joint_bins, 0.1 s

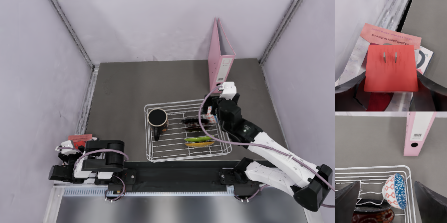R joints 42 52 43 -9 37 13, 288 -172 261, 96 7 -27, 6 -100 -4, 88. L joints 93 64 9 8 67 43, 130 498 59, 90 32 -30, 34 -94 2, 60. Camera -154 16 964, 48 3 -88, 0 -100 -3

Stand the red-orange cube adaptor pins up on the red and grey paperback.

128 128 128 128 128 128 255 128 128 128 129 128 128 250
